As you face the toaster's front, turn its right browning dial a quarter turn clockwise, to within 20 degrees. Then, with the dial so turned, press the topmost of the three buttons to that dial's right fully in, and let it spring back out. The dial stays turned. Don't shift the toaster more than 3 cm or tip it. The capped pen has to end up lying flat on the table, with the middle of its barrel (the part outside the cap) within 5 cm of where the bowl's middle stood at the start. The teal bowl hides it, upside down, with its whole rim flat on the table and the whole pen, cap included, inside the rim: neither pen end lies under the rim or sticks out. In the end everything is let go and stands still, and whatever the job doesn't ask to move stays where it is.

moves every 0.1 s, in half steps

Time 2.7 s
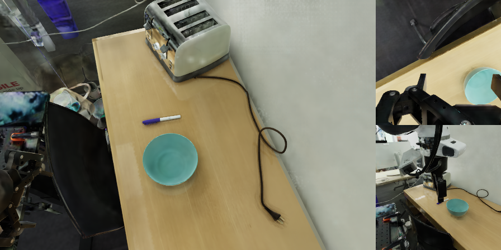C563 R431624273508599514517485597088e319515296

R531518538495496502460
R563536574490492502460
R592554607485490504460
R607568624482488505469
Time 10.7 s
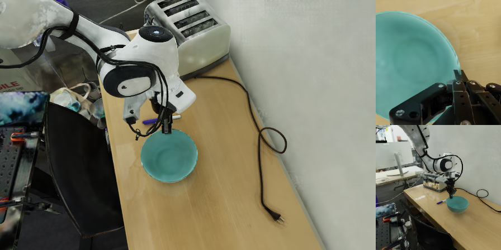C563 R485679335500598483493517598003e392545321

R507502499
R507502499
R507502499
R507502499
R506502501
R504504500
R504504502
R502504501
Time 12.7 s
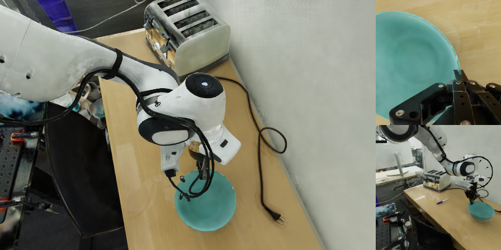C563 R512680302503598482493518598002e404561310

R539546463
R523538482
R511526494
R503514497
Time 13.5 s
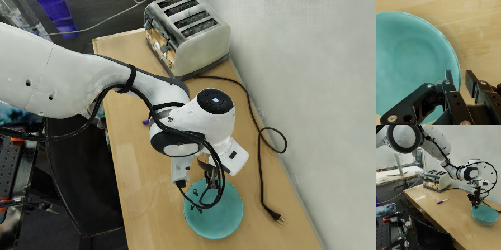C563 R517687299503598482492518598029e407570308

R494502495501502503520
R494502495501502503510
R495500496
hold
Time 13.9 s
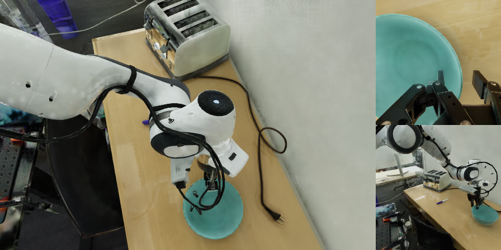C563 R517687298502598482493518598044e407570308

hold
hold
hold
hold
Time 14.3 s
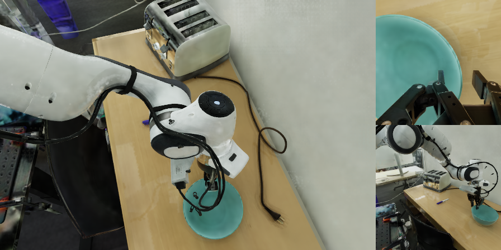C563 R516687299501599483493517598044e407570308

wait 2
R497464503
R492428507
R469412534494492495505
R444408561489486491505
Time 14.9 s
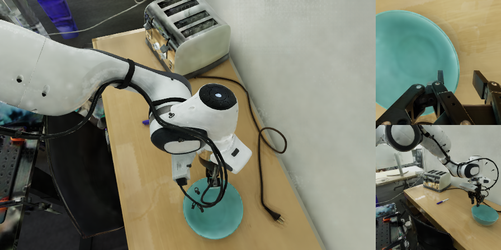C563 R518680301503598483492518598048e406566309

R406430598482478486500
R376452624478472481500
R356470635475470478500
R347476635476470476500
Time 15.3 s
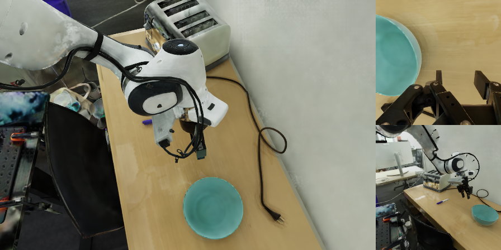C563 R507675321515595473479530593049e397552320

R348478634479470473500
R356476631482470472500
R364476632484468471500
R374480634486468472500
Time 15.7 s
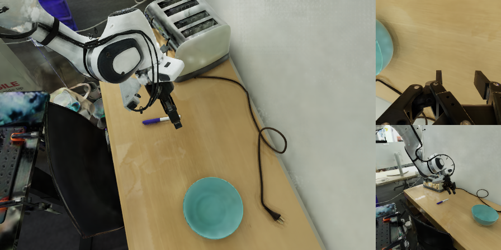C563 R490674344533588466469545584049e384543336

R384484641488468473500
R394488643488470473500
R405494648489470471500
R415498650491468472500
